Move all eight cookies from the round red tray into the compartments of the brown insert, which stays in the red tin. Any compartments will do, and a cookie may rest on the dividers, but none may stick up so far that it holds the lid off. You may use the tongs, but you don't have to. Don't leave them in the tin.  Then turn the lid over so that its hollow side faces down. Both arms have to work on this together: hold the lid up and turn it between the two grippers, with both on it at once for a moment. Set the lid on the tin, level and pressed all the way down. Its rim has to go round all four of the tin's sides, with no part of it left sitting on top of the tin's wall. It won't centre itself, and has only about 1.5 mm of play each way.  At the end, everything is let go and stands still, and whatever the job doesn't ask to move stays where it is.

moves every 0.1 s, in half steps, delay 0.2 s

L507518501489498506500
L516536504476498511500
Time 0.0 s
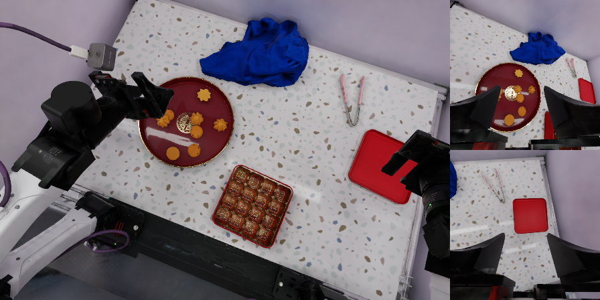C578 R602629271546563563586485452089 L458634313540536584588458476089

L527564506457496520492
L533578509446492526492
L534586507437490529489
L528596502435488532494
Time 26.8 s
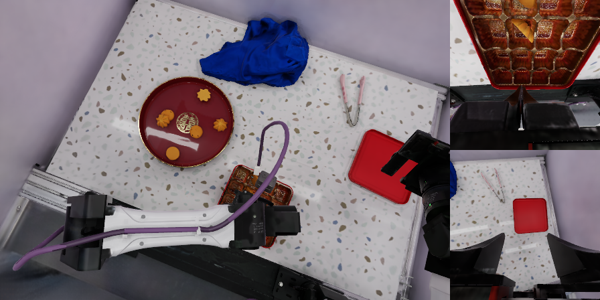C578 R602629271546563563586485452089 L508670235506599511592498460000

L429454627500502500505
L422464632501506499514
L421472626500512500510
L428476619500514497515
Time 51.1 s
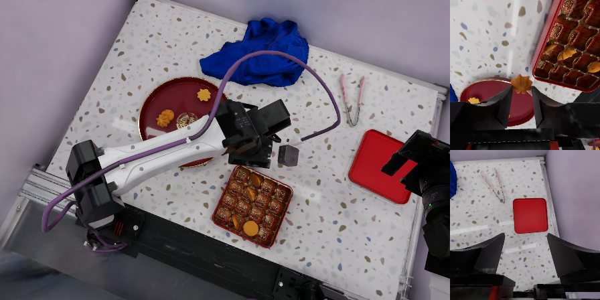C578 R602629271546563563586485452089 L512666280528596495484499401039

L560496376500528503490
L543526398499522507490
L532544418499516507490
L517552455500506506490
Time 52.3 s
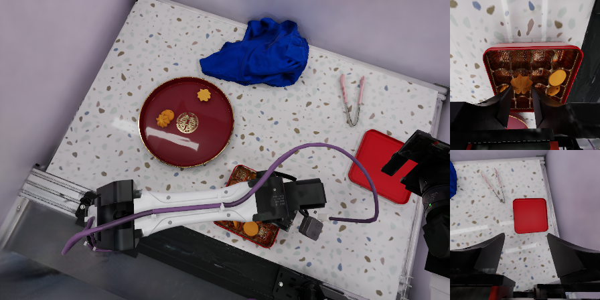C578 R602629271546563563586485452089 L527671250527595487458500409039

L499512501
L499512501
L499508501
L499504501
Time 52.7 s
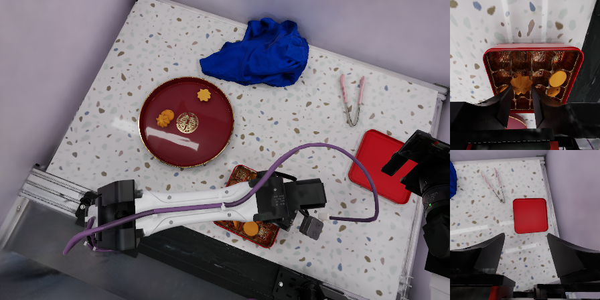C578 R602629271546563563586485452089 L527672250527595487459499409039

hold
hold
hold
hold
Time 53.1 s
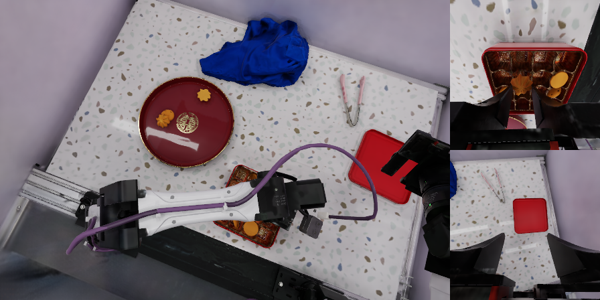C578 R602629271546563563586485452089 L527673251526596488460499408039

L500510500
L499524501
L499522501500502500514
L503512500499502499508
L508498500500502497508
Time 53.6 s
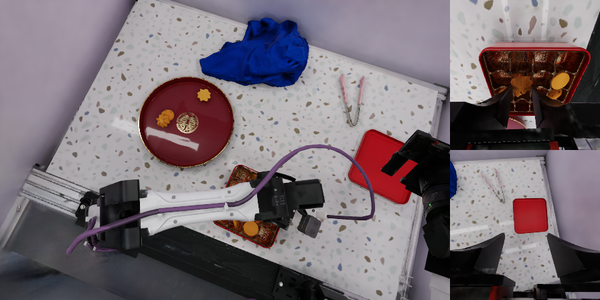C578 R602629271546563563586485452089 L526675251525596488460499408039

L507496501
L506498500
L506498500
L506498500
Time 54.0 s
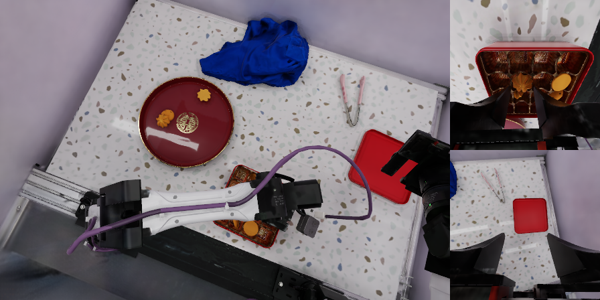C578 R602629271546563563586485452089 L526676251525596488460499408048

L506476500
L503452500
L491424519500494497500
L473408538500486497500
L444426576499472499500
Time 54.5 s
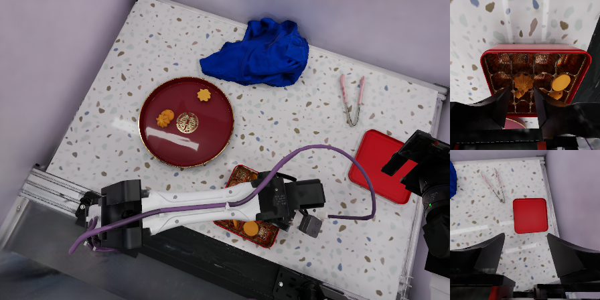C578 R602629271546563563586485452089 L528674251527596488460500408048

L425436610500460494500
L416444629501450490500
L416456632501448487500
L430466626504450484505
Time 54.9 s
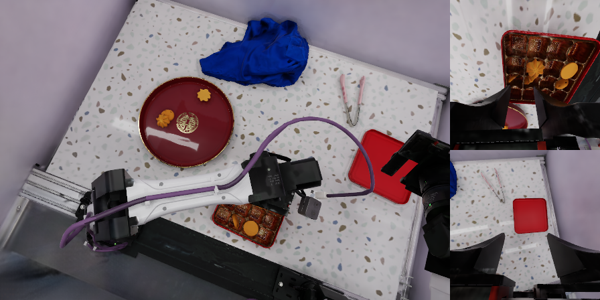C578 R602629271546563563586485452089 L522668262528596491471499404048

L437474624505452483505
L437476624505452483506
L437472627506452481500
L439468628506452481500
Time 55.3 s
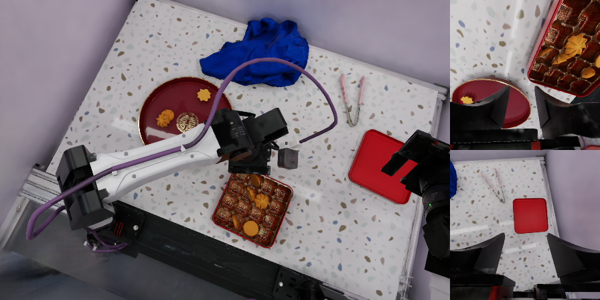C578 R602629271546563563586485452089 L510667282532595499497500400052

L437468627506452481500
L437468624506452481500
L435470623506452481500
L440480618506452481505
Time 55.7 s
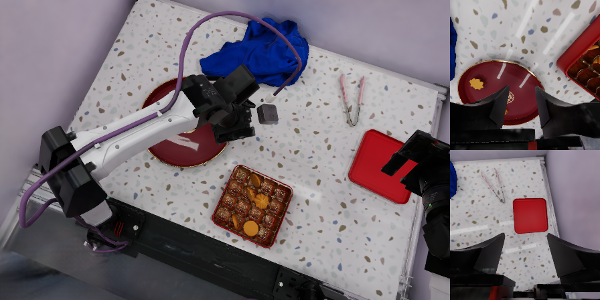C578 R602629271546563563586485452089 L499667302535593509522501402054

L445490615505452483505
L457510605505456483505
L466530596504460484500
L474550585502462486500
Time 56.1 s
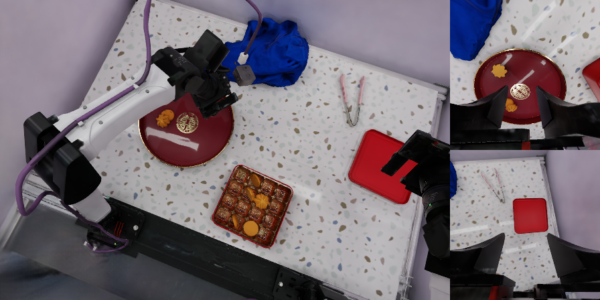C578 R602629271546563563586485452089 L488666320536591520546502411058

L476562576504464487500
L485574552502474489500
L491580533502484491500
L499568521504492493500
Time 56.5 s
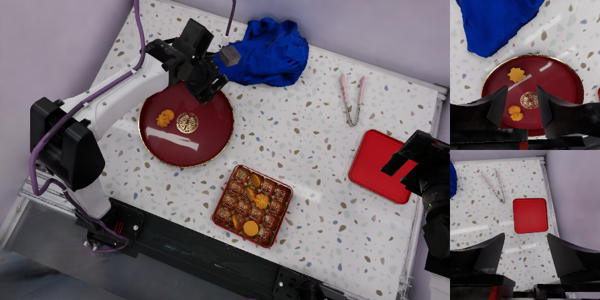C578 R602629271546563563586485452089 L483674332536589527561500421059

L503554517505494494500
L503534517505496494500
L502520515505496494500
L500510511504496496500
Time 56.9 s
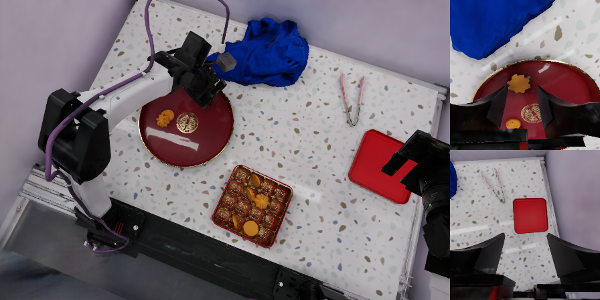C578 R602629271546563563586485452089 L482685333536589528564499423059

L498506509503496497500
L497506506
L494506503
L494506503
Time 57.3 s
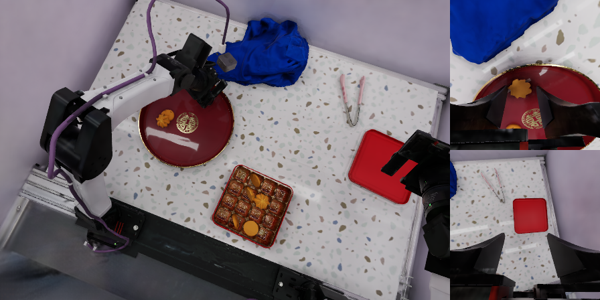C578 R602629271546563563586485452089 L483686335537588530564499423059

L494506503
L493506502
L493504502
L496502502
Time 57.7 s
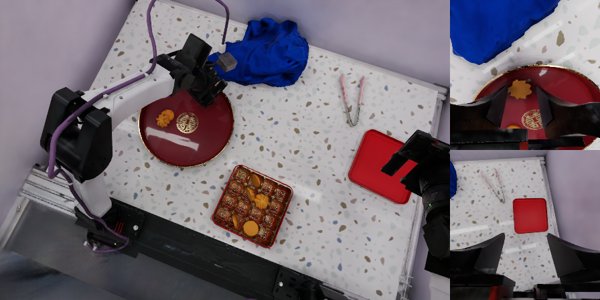C578 R602629271546563563586485452089 L483687335537588531564499423059

hold
hold
hold
L500504500500500500495
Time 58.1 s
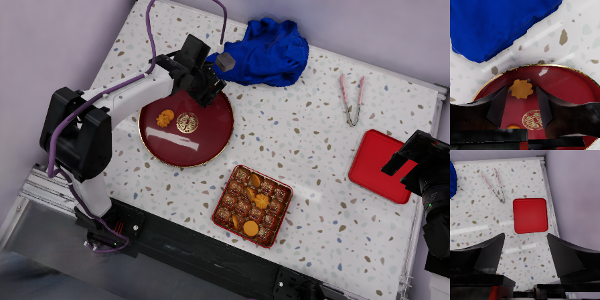C578 R602629271546563563586485452089 L482687335537588531565499424059

L501508501500500500495
L501508501500500500460
L500508500500500500460
L499506499500500500460
L499504499500500500460
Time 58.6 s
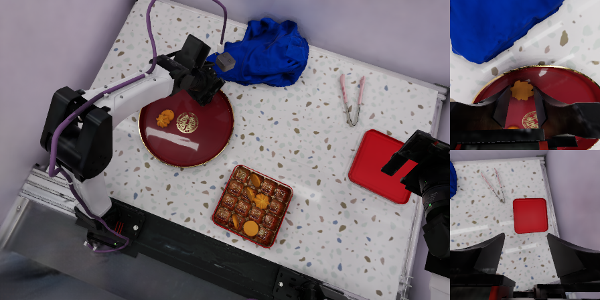C578 R602629271546563563586485452089 L482688335537588531565499424046

L499504499500500500460
L498482496
L498462496
L506426473500496500490
L514392450500492500490
L524362421500488500490
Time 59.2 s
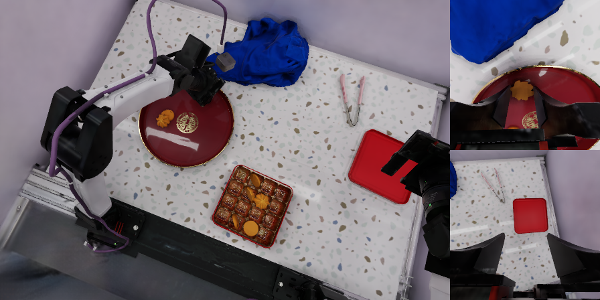C578 R602629271546563563586485452089 L482688335537588531565499424046

L536340408504484496490
L547356388504482496490
L545384375503480497490
L537428366500476500490
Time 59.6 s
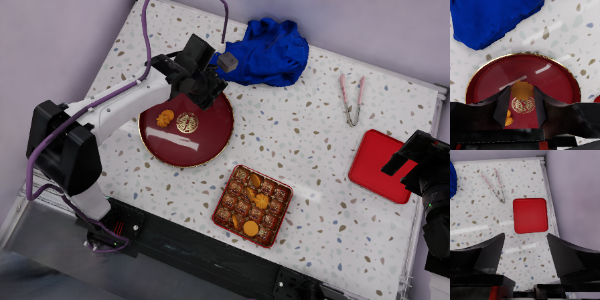C578 R602629271546563563586485452089 L485675326535588531570498428046

L531460357499474501490
L524480353496472504490
L527482359499472504490
L530474364501470501490
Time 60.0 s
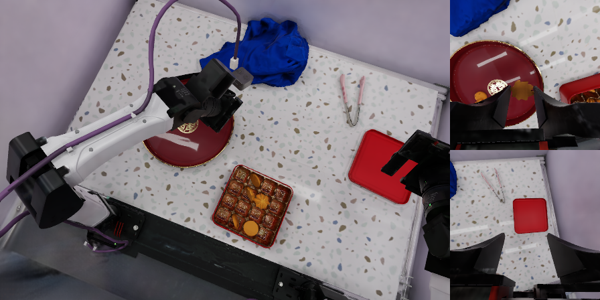C578 R602629271546563563586485452089 L493666309535587534573497432046

L527472367503470500490
L523472369504468498490
L520474369504468498490
L519474370504468501490
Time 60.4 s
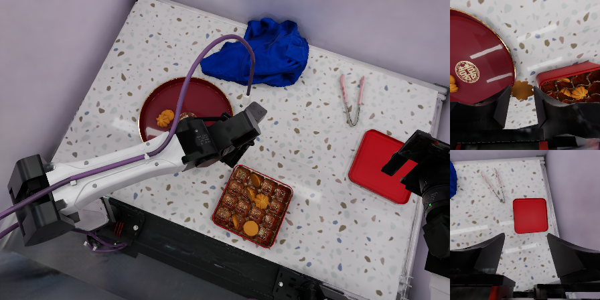C578 R602629271546563563586485452089 L502667283530589535579497439046

L520474372504468501490
L524474383506468500490
L526486393504468501490
L512512416506472505490
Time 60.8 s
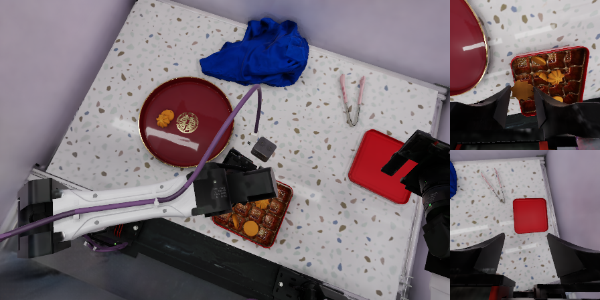C578 R602629271546563563586485452089 L508665261528589537585496447046

L505528439506476505490
L495534470509482505490
L491532492507488504490
L490522505509492502490
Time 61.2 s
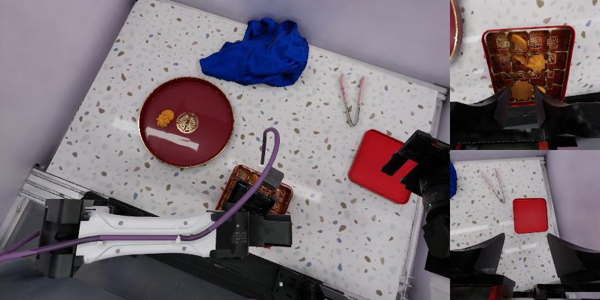C578 R602629271546563563586485452089 L513669245524589539589496455046

L490518507509496502490
L495506509509498502490
L496500507509498502490
L493496507509500502490
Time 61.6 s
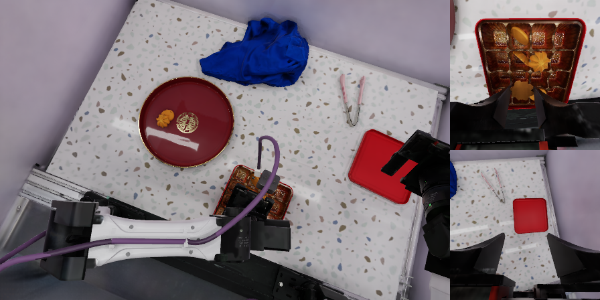C578 R602629271546563563586485452089 L512673244522589540591496459046

L493496507509500502490
L493494507510500504490
L490494507510500504490
L489496506507500504490
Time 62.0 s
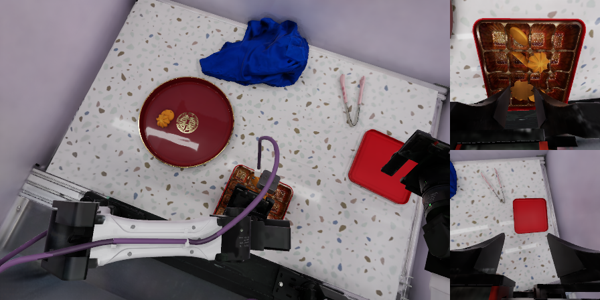C578 R602629271546563563586485452089 L513674244522589540591496459046

L490496505504500504490
L490498502
L492498500
L496498499
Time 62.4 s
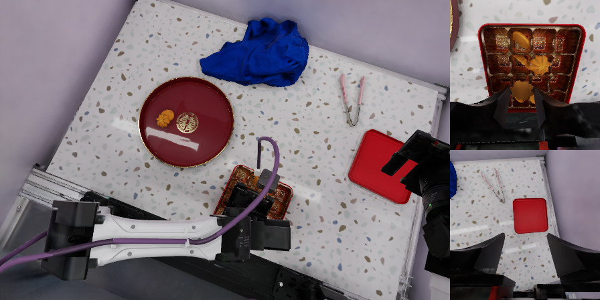C578 R602629271546563563586485452089 L513674246521588543591497460046

hold
L501496499
L503496497
L503496497
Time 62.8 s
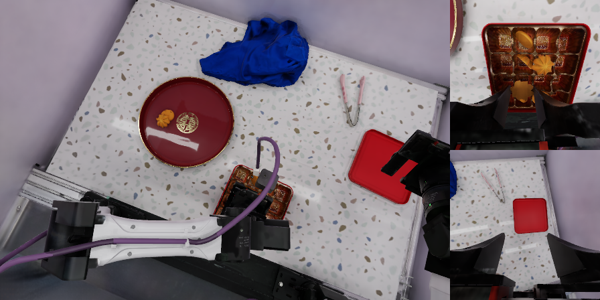C578 R602629271546563563586485452089 L511674246520588544592499460046

L504496498
L504496498
L504496498
L504496498
L504496498
L506508497
L507518495
L507518495500500497514
L506516497501500499508
L503518497500500500507
L500518500
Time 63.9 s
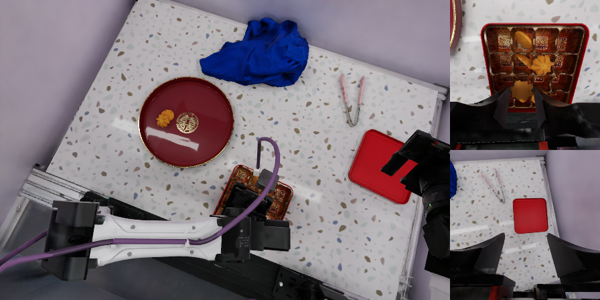C578 R602629271546563563586485452089 L512674246521588544591499460051

L500518500
L500518500
L499518501
L497490500
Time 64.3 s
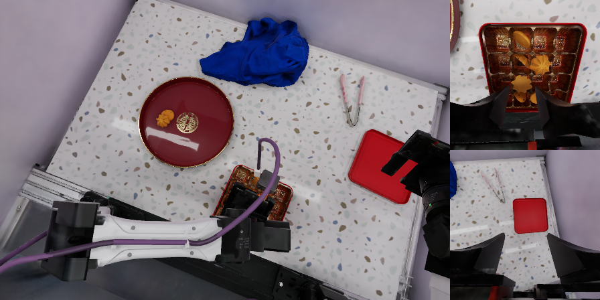C578 R602629271546563563586485452089 L512674245521588543591498459054

L497460500
L480430522499502501500
L461406543494504503500
L426420574490508505500
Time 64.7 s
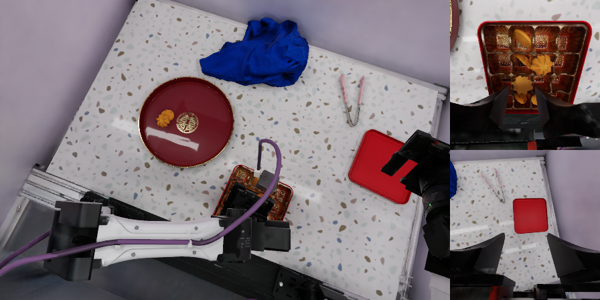C578 R602629271546563563586485452089 L512674245520588543591499459054

L402430600486510506500
L387450611483514506500
L382472604482520511500
L389486594481524509500
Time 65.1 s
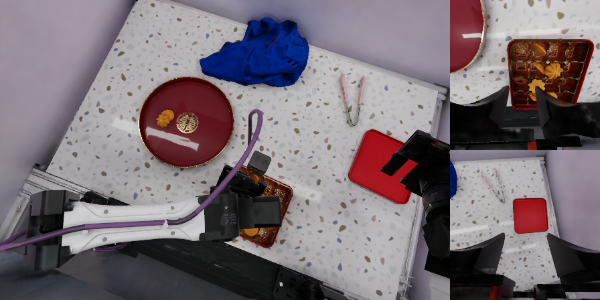C578 R602629271546563563586485452089 L503666257518589541592500460054

L397488590479528508500
L402484592480528504504
L405480594480530501500
L403482593482530502505
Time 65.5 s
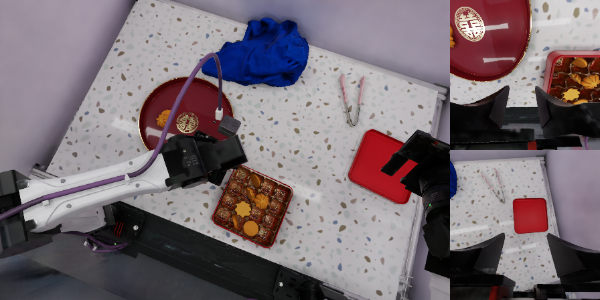C578 R602629271546563563586485452089 L485666275511594533591504459054

L400482590482532502500
L401488586482532502500
L406496587482532502500
L422516581482530502500
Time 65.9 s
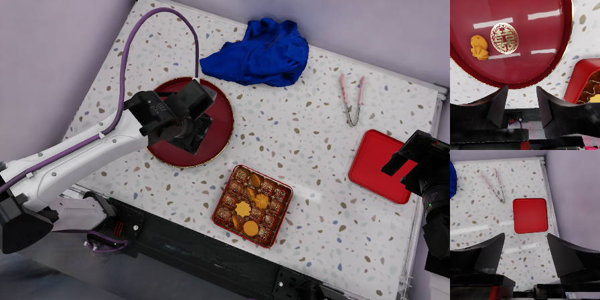C578 R602629271546563563586485452089 L468665292509597524589503454059

L432532571482530502500
L446548559483528501500
L454552556486526498500
L475558548491520495500
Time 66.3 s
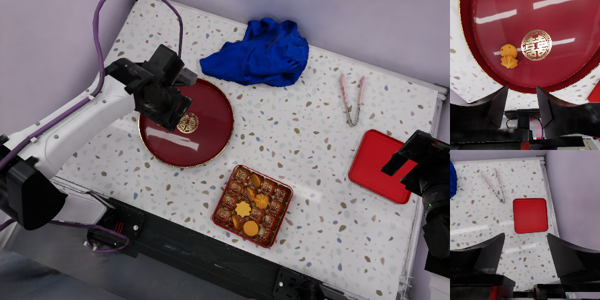C578 R602629271546563563586485452089 L453670305505599515586504448059

L490564540498516490500
L505558527502512489500
L509556514502510489500
L509540511502506489500
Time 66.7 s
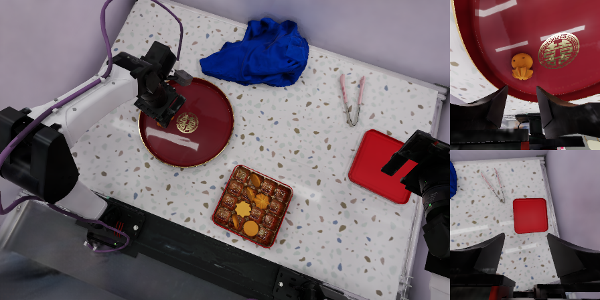C578 R602629271546563563586485452089 L447681311502600508582503443059

L510526512502506489500
L509510511502504489500
L509502508500504489500
L507500504498502490500
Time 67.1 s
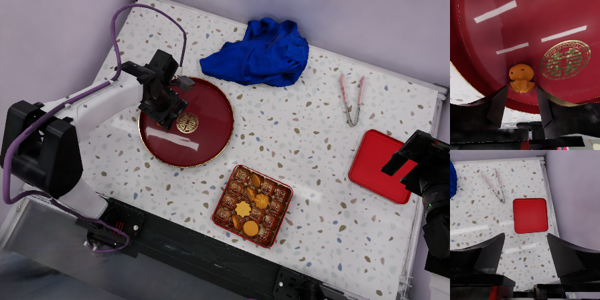C578 R602629271546563563586485452089 L447688312503599509581503441059

L504500501497502492500
L503500500497502492500
L503498500497502492500
L503498500495502493500
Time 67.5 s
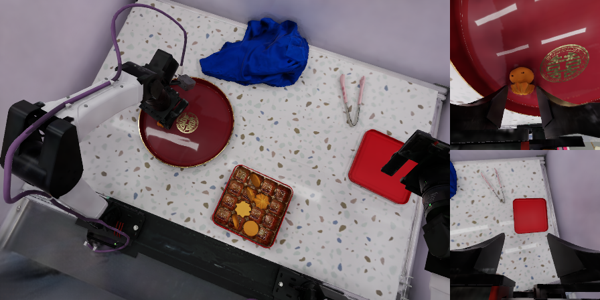C578 R602629271546563563586485452089 L448688312504599511580503441059

L504498498497502494500
L504498498
hold
hold
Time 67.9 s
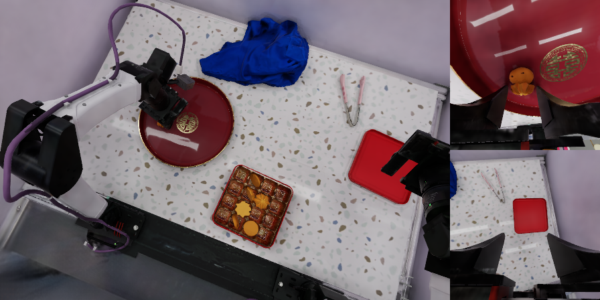C578 R602629271546563563586485452089 L448688312508599509580499440059

hold
hold
L497502500501500501496
L497508500
L497508500501500501460
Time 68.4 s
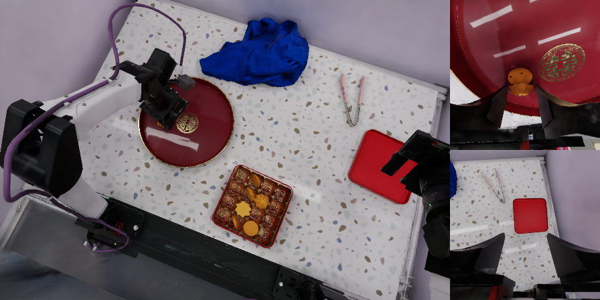C578 R602629271546563563586485452089 L448688312509599508580498440058

L497508500501500501460
L496508499501500501460
L497506497500500503460
L497506497499500501460
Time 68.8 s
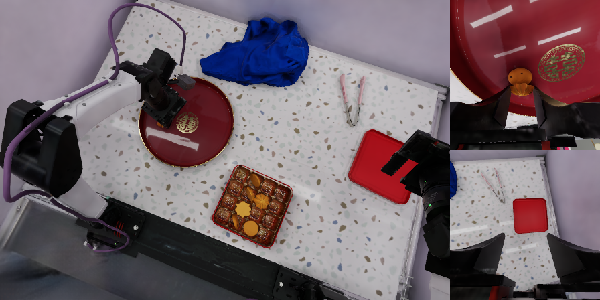C578 R602629271546563563586485452089 L449689312509599509580498440045

L498482496
L498458496
L517422475499496501490
L538386459
L563360441504492498490
L579348426506490497490
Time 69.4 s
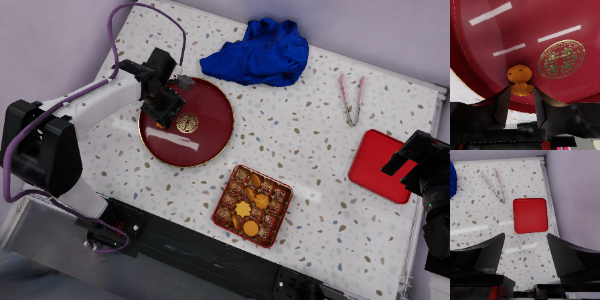C578 R602629271546563563586485452089 L448686311507600506580498440045

L587374406504484498490
L586404392499480501490
L590440382496478504490
L593458382497478503490
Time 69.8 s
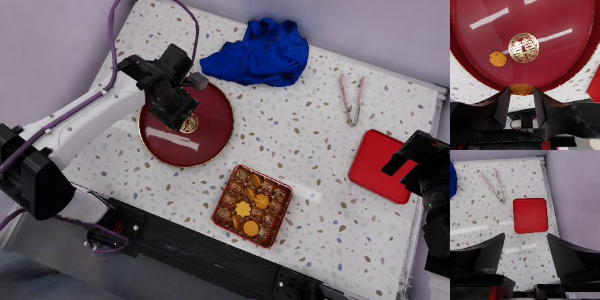C578 R602629271546563563586485452089 L460671304510599510579498439045

L598464389501476501490
L599468393503474500490
L604470397504472498490
L605478398503472500490
